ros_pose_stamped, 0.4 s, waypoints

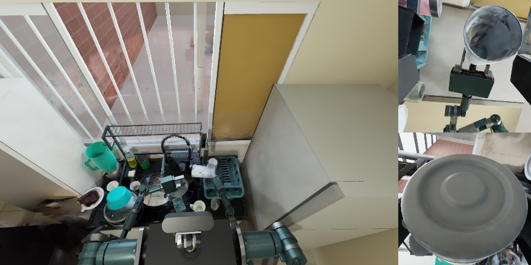R 475 -155 429, 95 31 -3, 2 -15 -99, 74. L 461 61 366, 25 -97 6, 17 11 98, 79. Camera -73 -21 1544, 65 -4 -76, -6 -100 1
right_pose: {position: {x: 0.4746, y: -0.1548, z: 0.4295}, orientation: {x: -0.611, y: 0.377, z: -0.449, w: 0.533}}
right_gripper: {position: 0.0738}
left_pose: {position: {x: 0.4612, y: 0.0606, z: 0.3661}, orientation: {x: 0.668, y: 0.151, z: 0.025, w: 0.729}}
left_gripper: {position: 0.0788}

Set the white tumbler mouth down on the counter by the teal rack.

right_pose: {position: {x: 0.4875, y: -0.2224, z: 0.4532}, orientation: {x: -0.583, y: 0.414, z: -0.589, w: 0.377}}
right_gripper: {position: 0.0324}
left_pose: {position: {x: 0.4607, y: 0.0608, z: 0.3637}, orientation: {x: 0.668, y: 0.152, z: 0.024, w: 0.728}}
left_gripper: {position: 0.0800}
